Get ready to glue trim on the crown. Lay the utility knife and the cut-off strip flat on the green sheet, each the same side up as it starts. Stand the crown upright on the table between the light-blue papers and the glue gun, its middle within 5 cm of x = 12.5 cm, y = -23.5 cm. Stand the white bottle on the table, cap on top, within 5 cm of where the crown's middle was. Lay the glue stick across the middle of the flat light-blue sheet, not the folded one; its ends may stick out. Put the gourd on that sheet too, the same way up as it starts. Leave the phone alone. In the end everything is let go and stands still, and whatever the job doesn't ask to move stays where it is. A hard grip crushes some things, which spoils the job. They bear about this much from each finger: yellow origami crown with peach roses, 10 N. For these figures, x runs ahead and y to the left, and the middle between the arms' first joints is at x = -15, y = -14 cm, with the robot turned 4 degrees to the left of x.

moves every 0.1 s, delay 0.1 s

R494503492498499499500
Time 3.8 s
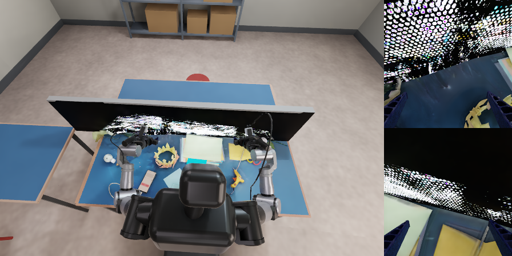C557 R593763408481555581597499523104e607746291 L434773410524560576595500470103e420752297

R488507485496499499500
R478513473494497498500
R471516465492496497500
R465519458490496496493
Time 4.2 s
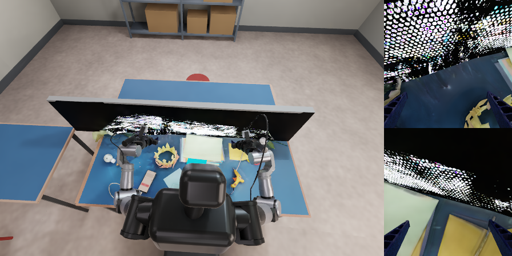C557 R587767400480561577597499526104e607747288 L434773410524560576595500470103e420752297

R463519456490495496493
R462520455490495496492
R463520455490495496495
R462520455490495496494
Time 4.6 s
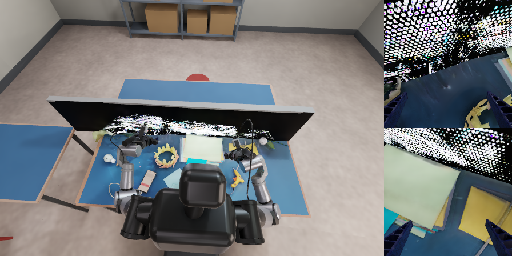C557 R573775382480572566595497531095e605750283 L434773410524560576595500470103e420752297

R463520455490495496500
R461519454489495496494
R462519454489495496495
R461518456490494496494e499500506
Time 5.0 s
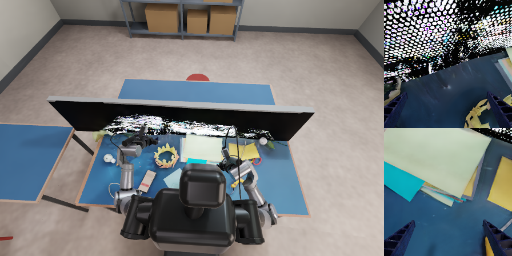C557 R559784362482583553593497537088e602752281 L434773410524560576595500470103e420752297

R462518456490495497500e500498509
R464519455490494496494
R463519455490494496500
R462519455490494496494e490500522
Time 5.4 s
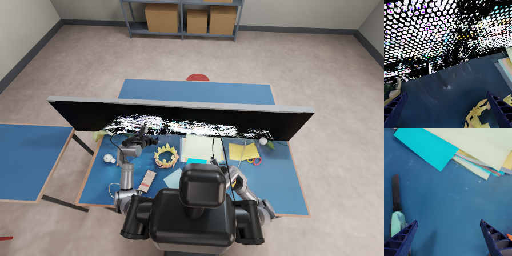C557 R545792344484591538590498543082e599753285 L434773410524560576595500470103e420752297

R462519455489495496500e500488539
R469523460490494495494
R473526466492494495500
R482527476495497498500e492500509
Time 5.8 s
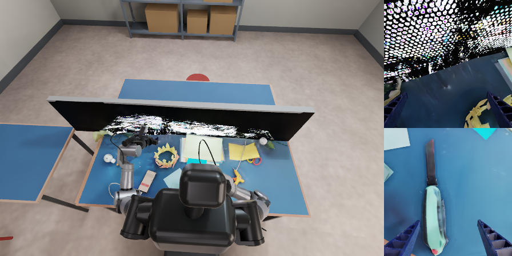C557 R531801326487596524587500549075e595753294 L434773410524560576595500470103e420752297

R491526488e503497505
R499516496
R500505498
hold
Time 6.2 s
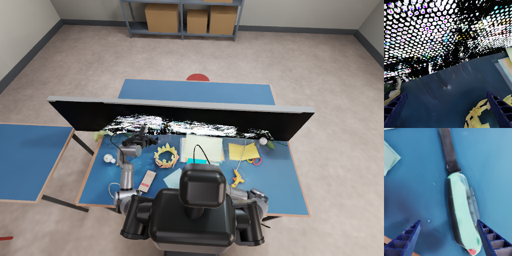C557 R527809321487597520586500551074e594753295 L434773410524560576595500470103e420752297

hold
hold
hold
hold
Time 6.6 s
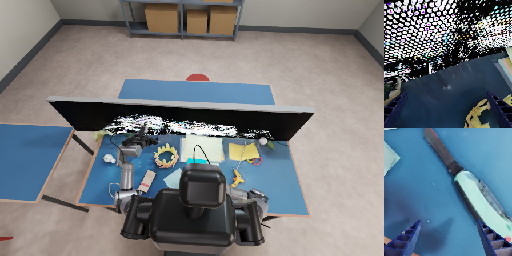C557 R527809321488597521586500551074e594752295 L434773410524560576595500470103e420752297

R504499505501492501500
R507498509502485502500
R511497514504477504500
R511497516505471505500e539466507
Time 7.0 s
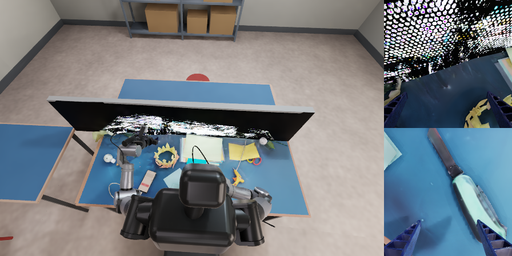C557 R529808323482596520576501565074e600748296 L434773410524560576595500470103e420752297

R512498516505471505500e536464505
R510499513505471505500
R511503512503483503500
R511506513502493501500
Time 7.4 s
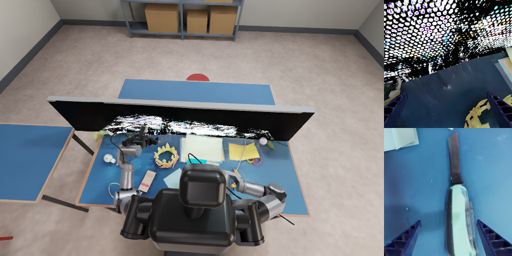C557 R532808328467593515544501590074e613736298 L434773410524560576595500470103e420752297

R506504508
R503501503
hold
hold
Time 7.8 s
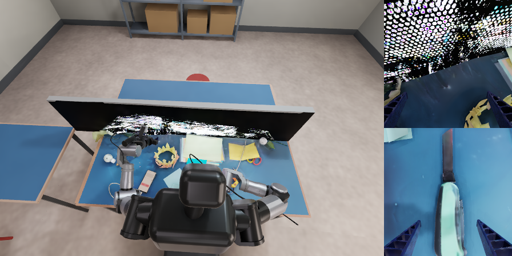C557 R535810331466593515540500592074e615734297 L434773410524560576595500470103e420752297

R499509501
R499518501
R500521498
R500519497
R500516498
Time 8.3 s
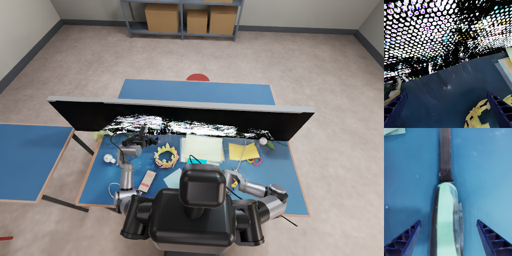C557 R535815332466593516540499592074e614736296 L434773410524560576595500470103e420752297

R499514497
R499508498499501500460
R499503497499500500460
R500500498500500500460
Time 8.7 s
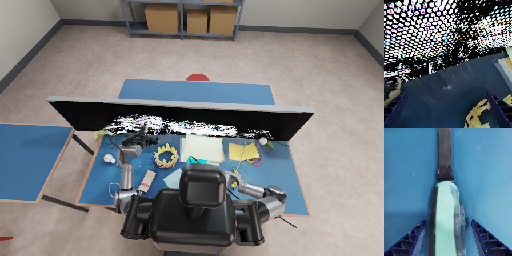C557 R535820332466593515540500592053e613737296 L434773410524560576595500470103e420752297

R500500498500500500460
R500501498499500500460
R500501499499500500460
R500488500
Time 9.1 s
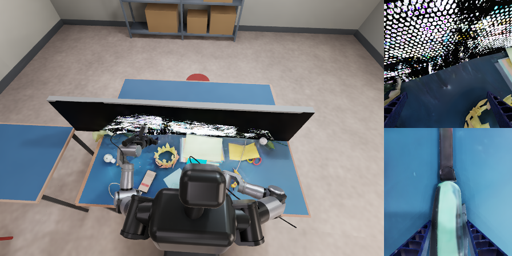C557 R534820331466593515540500592045e613737296 L434773410524560576595500470103e420752297

R500476500
R498465503
R498462502
R499476502
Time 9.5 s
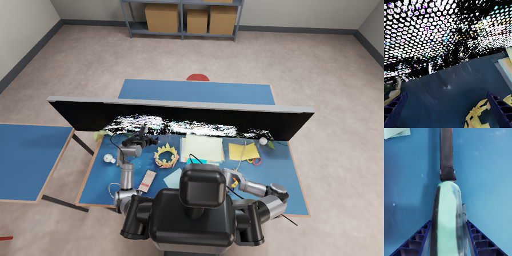C557 R535810331466593514541501591045e615734297 L434773410524560576595500470103e420752297

R499492503
hold
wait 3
R501499512500502500490
R503499524500504500490
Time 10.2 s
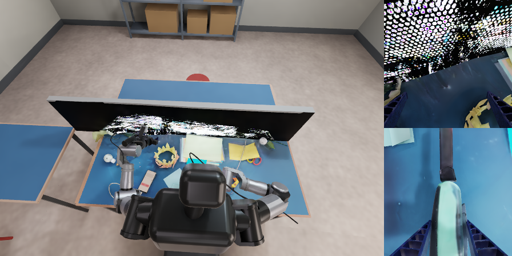C557 R535806332466593514541501591045e615732299 L434773410524560576595500470103e420752297

R506498543501507500490
R508498554501509500490
R509497563501510500490
R509497564501510500490
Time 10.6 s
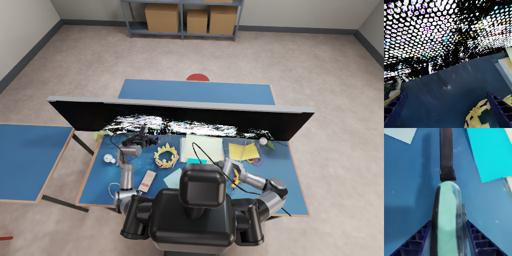C557 R537806349468593518549501587045e612731305 L434773410524560576595500470103e420752297

R510497566501511500490
R510498565500511500490
R510498565500511500490
R511498564501511500490e469500525
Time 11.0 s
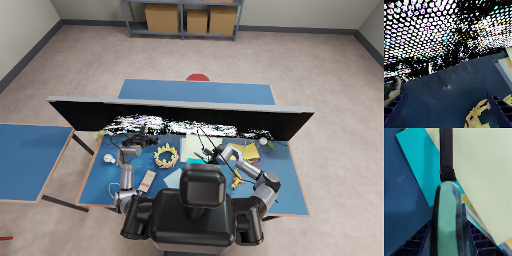C557 R540805375471593522561500579045e603730315 L434773410524560576595500470103e420752297

R511500561501512500490e466499524
R510503556500514500490
R507509543500509500490
R506514530
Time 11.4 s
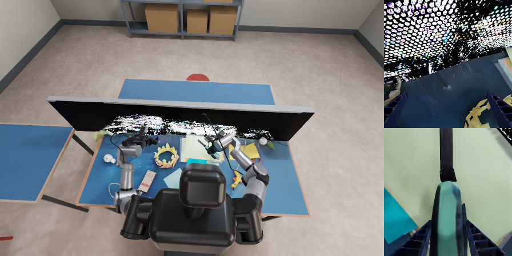C557 R543806399475593528573500568045e590729324 L434773410524560576595500470103e420752297

R505520514
R502522504
R500520499
R501518498
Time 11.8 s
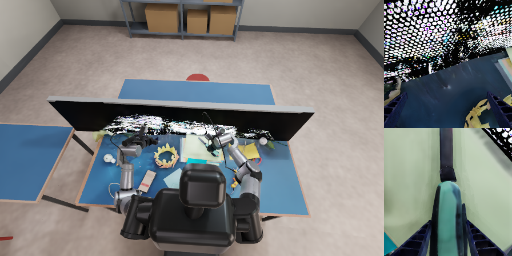C557 R544813404475593528574500567045e582730328 L434773410524560576595500470103e420752297

R501510499
R501505498
hold
hold
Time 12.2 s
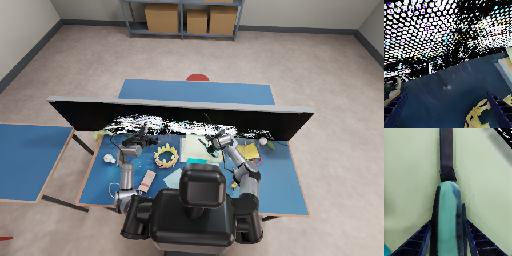C557 R544816404475593528574500567045e580731328 L434773410524560576595500470103e420752297

hold
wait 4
R500499500500500500520 L502492496
R500498500500500500520 L505483491
R502487499500500500517 L511488479498509504495
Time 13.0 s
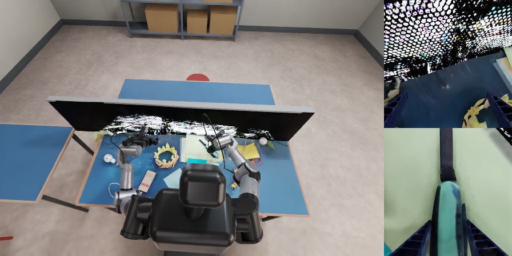C557 R544817404475593528574500567054e581731327 L435771409524561576595500470103e419752297

R505476498 L516498467496518509495
R516474494499505500500 L521511455494525512491
R526477489498511500500 L527517449493529513493
R538485483497521499493 L528521446493528513490
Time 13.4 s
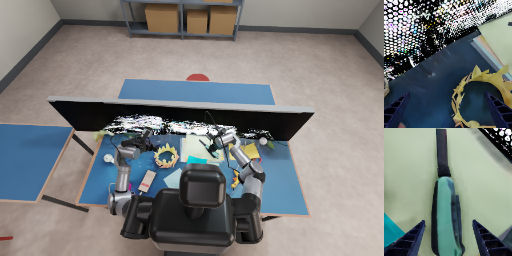C557 R549808402477593528578501563063e588729326 L443771394536569563582508444095e414749294

R542490480496529499493 L529521446493527513493
R548495477495530500489 L529522444493527513491
R551497477495529500493 L529521445493528513494
R555499475495530499490 L529521444493528512491
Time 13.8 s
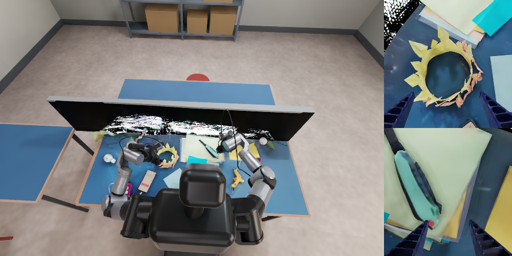C557 R567805394489595529597503526053e600728319 L455780372542582539552514415084e409747290

R553498475495530499493 L529521445493528512493
R551499476495530499490 L528521444493528513490e489486510
R549500478495531499493e512503484 L529520445494528513493e491484517
R543505480496526499493e508505487 L526524448493530513490
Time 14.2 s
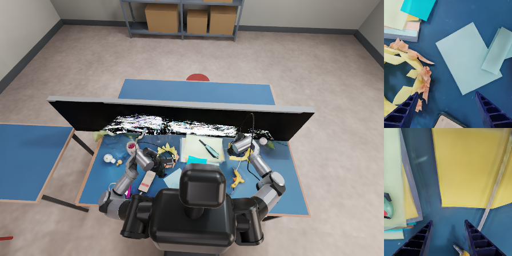C557 R589804385503597524598502481042e609727312 L467789349537592513512510401072e407744292

R536509483497521500500 L525527451492532514492
R524515489498511500500 L520532464495520509495e510499519
R515519494499503500500 L516536473498509503500e502500503
R505513497 L504537484499503502500
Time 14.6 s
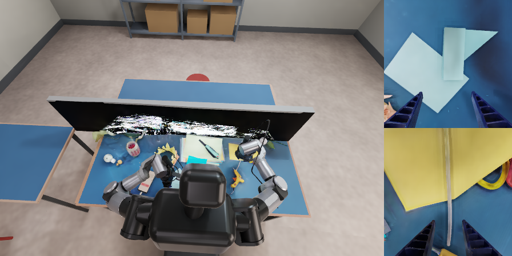C557 R602809380508598519591500458037e612729308 L477800333525597496478501403064e410743300

R502505498 L502534491
L500519497
L500506497
hold
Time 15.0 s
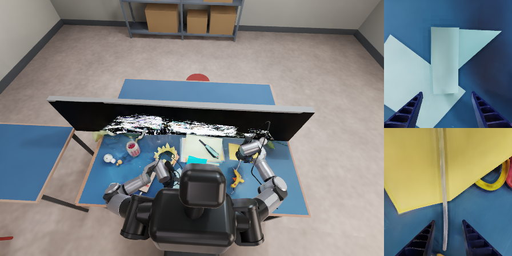C557 R603811379508598518591500458037e611730308 L478811330523597494476500403064e410745297

hold
L502509501
L503516502
L502517500
L500515499
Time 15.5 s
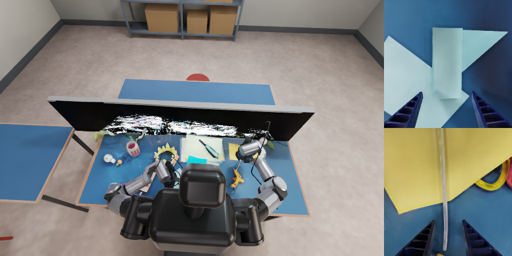C557 R603811379508598518591500458037e611730308 L479814331524597495476500403064e411746297

L499513498
L499511498e499498502
L500506499499501500471e499497504
L499502501500501500471
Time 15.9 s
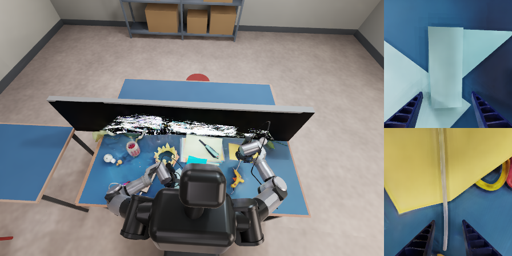C557 R603811379508598518591500458037e611730308 L479819330524597494476500403058e412746296

L500500501500500500483
hold
hold
hold
L500488500500500500506
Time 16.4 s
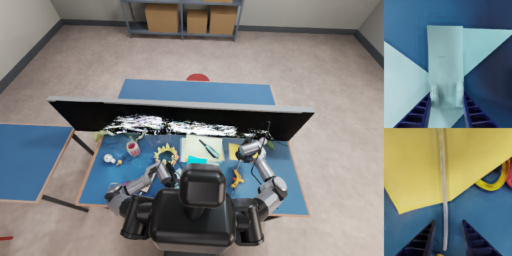C557 R603811379508598518591500458037e611730308 L479819330524597494475500403039e411746297

L500476500
L500464503
L500458502
L501458503
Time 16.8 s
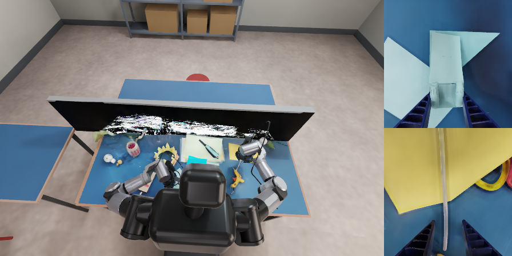C557 R603811379508598518591500458037e611730308 L479809329523597493476498403039e410743300

L501461503e493479521
L500478503e494483515
L500493503
hold
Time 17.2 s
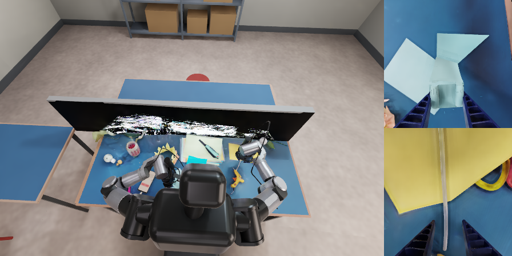C557 R603811379508598518591500458037e611730308 L479797330524597494476500403039e408737305

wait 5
L503494507
L507488514
L515487533501490498500
L522489547502481496500e514491524
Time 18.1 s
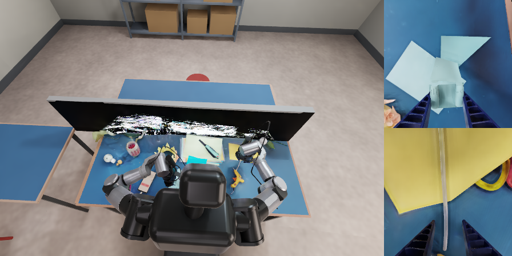C557 R603811379508598518591500458037e611730308 L481794334524597494477499403039e411737309

L525492556502479495500e517490527
L525494557502481496500
L527496558501481496500
L527495558501482495500
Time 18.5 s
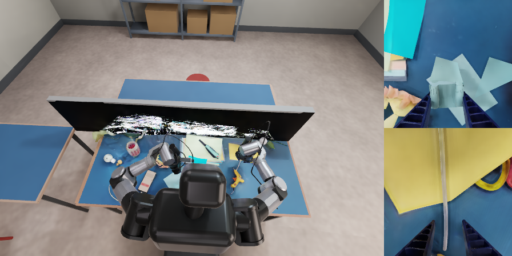C557 R603811379508598518591500458037e611730308 L491791356531595504506502400039e419735319

L526494559501481495500
L526494558501481495500
L526495558501481495500
L525495558501481496500
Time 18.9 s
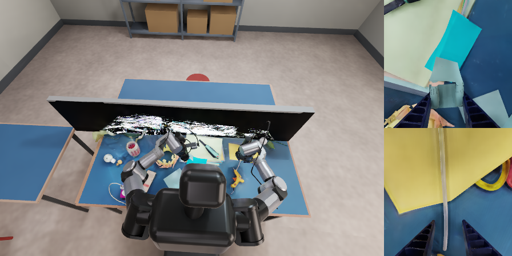C557 R603811379508598518591500458037e611730308 L502789380535593514532503405039e433734328

L525494558501480496500
L526494558501480495500
L522501554501479495500
L518508550501477495500
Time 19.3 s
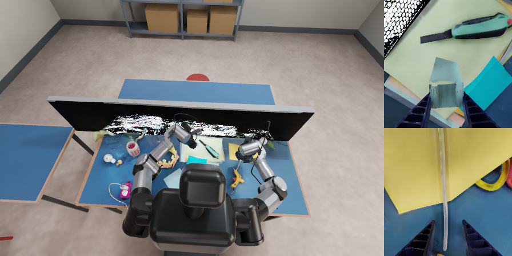C557 R603811379508598518591500458037e611730308 L513787403535590526557501418039e450728335

L505520530500486497500
L496529512500496499500
L486536498
L485537488
